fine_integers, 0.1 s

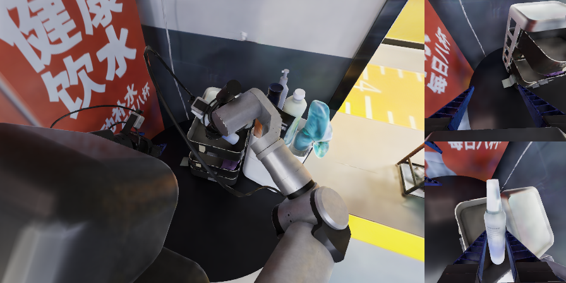R 535 20 303, 42 46 -78, 91 -21 37, 39. L 439 228 239, 81 -10 -58, -13 -99 0, 103. Camera 55 -162 895, 56 22 -80, 37 -93 0
53522,2018,30290,-21680,-19292,-10137,3877,43930,22823,23880,27380,-1804,14085,10340

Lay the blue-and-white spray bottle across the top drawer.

53933,1728,28747,-22302,-21362,-7880,1513,43930,22823,23880,27380,-1804,14085,10340
